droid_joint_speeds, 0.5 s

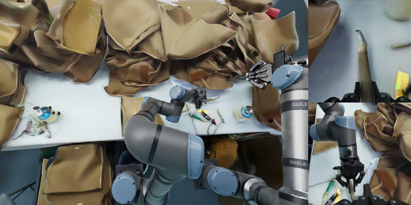R joints -107 -85 -96 -89 129 -103, 448 -329 392, 19 61 -77, 98 -13 14, 0. L joints -110 -121 -118 -9 52 57, 454 -257 51, 6 -68 -73, -100 -8 0, 20. Camera 173 106 988, 29 -5 -96, -6 -100 3

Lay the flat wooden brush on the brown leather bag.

[0.00, 0.00, 0.00, 0.00, 0.00, 0.00, 1.00, 0.50, 0.24, -0.21, -0.40, 0.01, 0.54, 1.00]
